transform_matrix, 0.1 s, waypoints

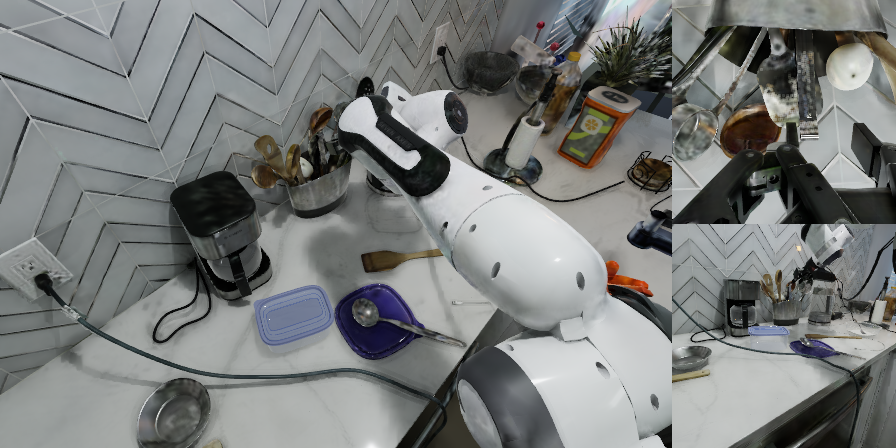R 818 -232 264, 80 10 -59, -10 99 3, 44. Camera 245 192 782, 53 -39 -75, -60 -80 0
matrix: -0.589 -0.101 0.802 0.818 -0.034 0.994 0.101 -0.232 -0.808 0.032 -0.589 0.264; gripper: 0.044

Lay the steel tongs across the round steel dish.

matrix: -0.500 -0.131 0.856 0.869 -0.068 0.991 0.113 -0.231 -0.863 -0.001 -0.505 0.233
